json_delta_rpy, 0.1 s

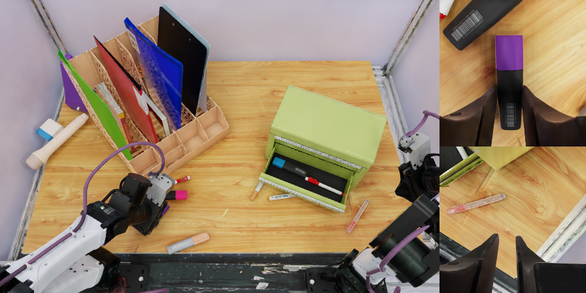R 207 -441 147, 47 35 -81, 59 -81 -1, 21. L 162 207 18, 42 -31 -85, -58 -82 1, 26. Camera -167 7 972, 51 1 -86, 2 -100 -1

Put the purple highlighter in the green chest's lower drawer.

{"right": {"grip": 0.24}, "left": {"position": {"x": -3.3, "y": 0.7, "z": 12.4}, "rotation": {"roll": -1.8, "pitch": -3.2, "yaw": -0.4}, "grip": 0.00}}
